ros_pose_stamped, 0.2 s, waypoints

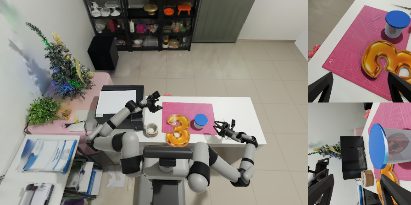R 367 -378 150, 66 73 -18, -12 -14 -98, 59. L 466 34 260, 35 -74 -57, -91 -42 -1, 70. Camera -178 29 1232, 56 4 -83, 4 -100 -2
right_pose: {position: {x: 0.3672, y: -0.3784, z: 0.1500}, orientation: {x: -0.718, y: 0.275, z: -0.232, w: 0.596}}
right_gripper: {position: 0.0588}
left_pose: {position: {x: 0.4663, y: 0.0344, z: 0.2596}, orientation: {x: 0.745, y: -0.481, z: 0.391, w: 0.246}}
left_gripper: {position: 0.0697}

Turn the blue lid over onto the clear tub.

finished: true
